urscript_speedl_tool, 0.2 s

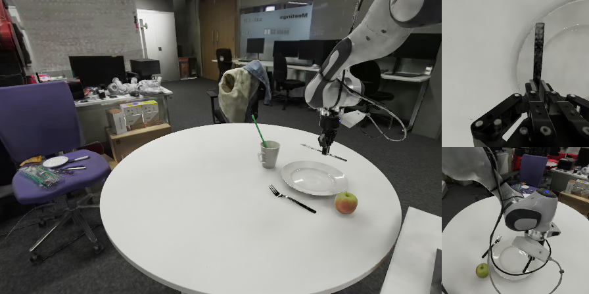R 428 454 883, 4 100 -3, -72 1 -69, 10. Camera 555, -1 43 90, 100 2 0

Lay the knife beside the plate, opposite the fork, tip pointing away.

speedl(in_tool([0.038, -0.118, 0.060, 0.01, 0.07, 0.01]), a=5)
rq_move(255)
